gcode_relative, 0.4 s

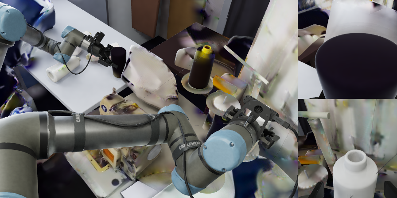R 621 -659 432, 88 1 -47, -1 -100 -3, 87. L 756 103 116, 45 -79 -41, -87 -50 1, 75. Camera 49 -720 1014, 51 43 -74, 69 -73 5

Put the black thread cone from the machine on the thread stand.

T1 G91 G1 X-60.2 Y66.8 Z46.4 A3.6 B0.2 C3.6 S87.1
T2 G91 G1 X-2.4 Y2.0 Z43.8 A0.8 B-1.7 C0.0 S35.3
